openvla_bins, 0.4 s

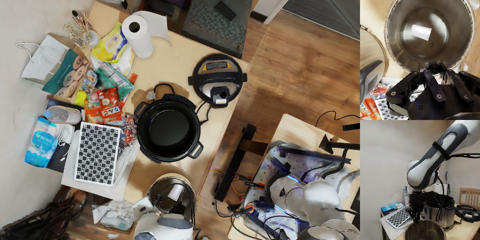R -97 361 1009, -1 5 100, -24 97 -5, 27. Camera 1238, 0 -4 -100

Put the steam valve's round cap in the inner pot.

128 128 128 128 128 128 0
